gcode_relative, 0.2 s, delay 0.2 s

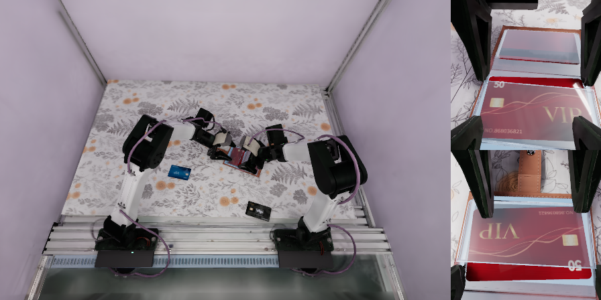R 327 -110 17, 22 66 -72, 95 -33 -1, 92. L 350 -55 21, -24 -86 -45, -96 27 0, 66. Camera -110 4 850, 49 -4 -87, 0 -100 4

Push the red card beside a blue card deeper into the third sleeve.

T1 G91 G1 X0.0 Y0.0 Z0.0 A0.0 B0.0 C0.0 S93.2
T2 G91 G1 X0.3 Y0.0 Z0.0 A0.0 B0.0 C0.0 S65.2
